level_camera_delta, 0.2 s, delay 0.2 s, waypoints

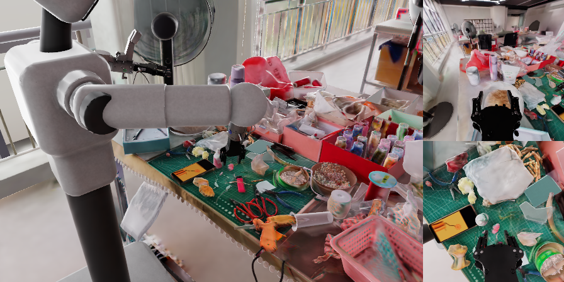R 70 666 969, -6 96 27, 98 0 21, 47. L -197 449 1326, 90 26 35, 36 2 -93, 70. Camera 713, 0 51 86, 100 0 0

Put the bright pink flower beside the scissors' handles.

R500517502500500500498
